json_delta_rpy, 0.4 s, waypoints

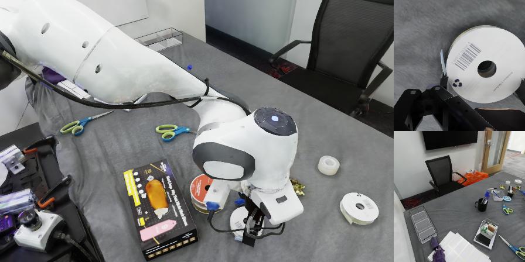R 536 -524 12, -1 -1 -100, 86 50 -1, 79. Camera 264 -724 629, 40 63 -67, 82 -57 -6

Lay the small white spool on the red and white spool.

{"arm": {"position": {"x": -11.4, "y": 4.8, "z": 63.1}, "rotation": {"roll": 0.2, "pitch": -0.1, "yaw": -0.1}, "grip": 0.79}}
